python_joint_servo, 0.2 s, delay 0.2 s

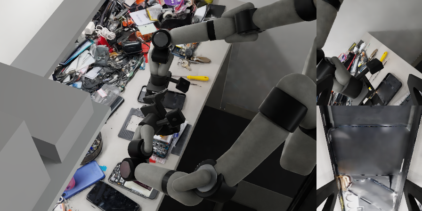R joints -41 8 -36 -51 -100 -70 -40, 493 -96 15, 1 0 -100, -14 99 0, 78. L joints -35 39 -54 -66 15 -76 -52, 387 48 196, -21 -97 -15, -64 25 -72, 89. Camera 124 777 1217, 23 -55 -80, -92 -39 0
right.servo_j([-0.710, 0.145, -0.637, -0.898, -1.741, -1.218, -0.698])
right.gripper.move(0.078)
left.servo_j([-0.608, 0.676, -0.934, -1.160, 0.265, -1.331, -0.901])
left.gripper.move(0.089)

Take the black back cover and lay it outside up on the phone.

right.servo_j([-0.752, 0.237, -0.714, -1.012, -1.458, -1.209, -0.877])
right.gripper.move(0.071)
left.servo_j([-0.606, 0.677, -0.931, -1.162, 0.265, -1.330, -0.903])
left.gripper.move(0.090)
